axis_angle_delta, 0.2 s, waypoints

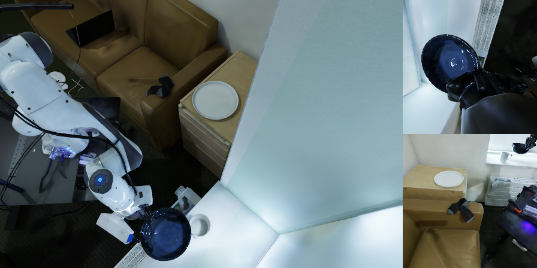R 405 -418 418, 20 -16 -97, -79 56 -25, 9. Camera 599 -587 1434, 2 46 -89, 100 -5 0

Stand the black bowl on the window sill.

position: -0.2 -4.4 1.0; rotation: 0.17 -0.93 0.32 0.4; gripper: 0.0
